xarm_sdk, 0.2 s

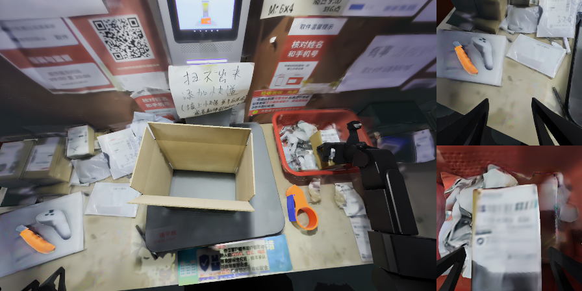R 658 -312 135, 57 1 -82, 1 -100 0, 99. L 305 529 202, 64 30 -70, 43 -90 0, 52. Camera 393 145 714, 44 -4 -90, -3 -100 3
right.set_servo_cartesian([657.9, -312.4, 135.2, -179.8, -35.1, 0.2])
right.set_gripper_position(842)
left.set_servo_cartesian([304.9, 529.1, 202.0, -179.9, -45.2, 25.2])
left.set_gripper_position(441)

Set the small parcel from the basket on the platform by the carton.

right.set_servo_cartesian([654.1, -309.3, 123.4, -180.5, -33.9, 1.0])
left.set_servo_cartesian([305.0, 529.1, 202.1, -179.9, -45.2, 25.2])
left.set_gripper_position(444)
